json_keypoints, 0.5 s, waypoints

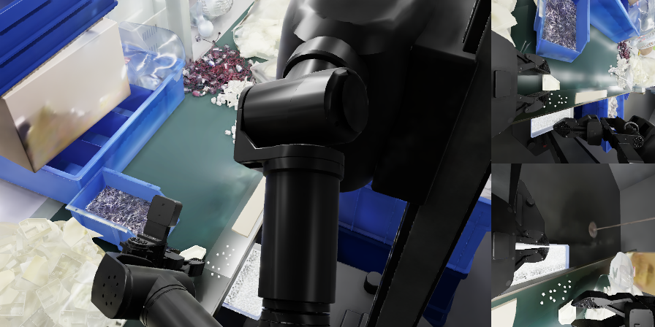R 64 125 -35, 0 77 -64, 100 0 0, 2. L 235 176 25, 0 -68 -73, -100 1 0, 43. Camera -135 698 948, 29 -64 -71, -91 -41 0
{"right": {"points": [64.2, 32.8, 42.3, 53.2, 125.1, -34.5, 75.5, 125.0, -34.5]}, "left": {"points": [235.5, 257.1, 113.1, 203.5, 176.0, 24.8, 266.3, 175.3, 25.1]}}

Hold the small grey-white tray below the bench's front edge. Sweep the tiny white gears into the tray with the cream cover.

{"right": {"points": [69.5, 45.3, 42.4, 59.7, 137.8, -34.2, 79.7, 137.7, -34.2]}, "left": {"points": [235.6, 257.4, 113.1, 208.8, 176.2, 24.9, 261.0, 175.5, 25.1]}}
